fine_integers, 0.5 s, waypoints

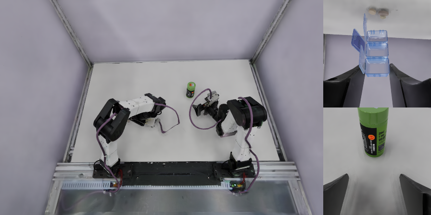R 384 -172 43, 84 52 -14, 52 -85 0, 86. L 287 245 88, 23 67 -71, -97 23 -10, 39. Camera -169 19 955, 50 4 -87, 0 -100 -4
38425,-17237,4304,-20512,-5790,-17894,8625,28734,24534,8784,-15343,18713,5234,3881

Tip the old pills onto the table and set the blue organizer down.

38625,-17237,4504,-20489,-5682,-18042,8655,28330,26133,10384,-14266,18329,6128,0
